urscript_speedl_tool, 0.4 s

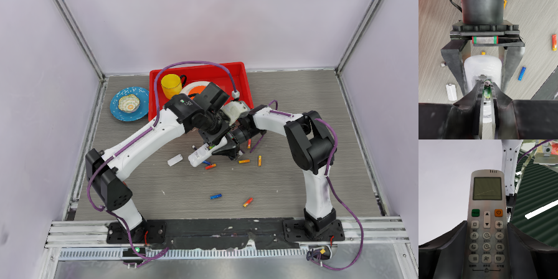R -21 773 417, -86 11 -50, 51 0 -86, 47. L 0 731 424, 42 87 25, 51 0 -86, 9. Camera 947, -3 86 50, 100 4 0

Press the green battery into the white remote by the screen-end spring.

speedl(in_tool([-0.003, 0.000, -0.001, 0.00, -0.02, 0.00]), a=5) # right
rq_move(151) # right
speedl(in_tool([0.001, 0.001, -0.001, 0.00, 0.00, 0.00]), a=5) # left
rq_move(255) # left
